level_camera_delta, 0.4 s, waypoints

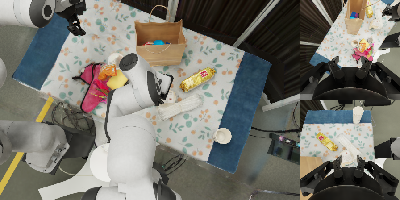R 52 1078 226, 38 91 -14, -36 0 -93, 52. L -263 894 466, 20 98 0, 16 -3 -99, 76. Camera 1248, -1 98 19, 100 1 0

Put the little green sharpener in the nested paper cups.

R446586548496500492501 L458499493502502502508
